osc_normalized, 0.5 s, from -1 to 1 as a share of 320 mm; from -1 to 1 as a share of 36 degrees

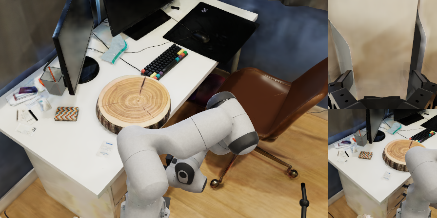R 266 107 -109, 22 96 -15, -6 -14 -99, 85. Camera -575 -172 1304, 64 11 -76, 18 -98 0

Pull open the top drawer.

[-0.061, -0.140, 0.002, -0.073, 0.030, 0.038, -1.00]
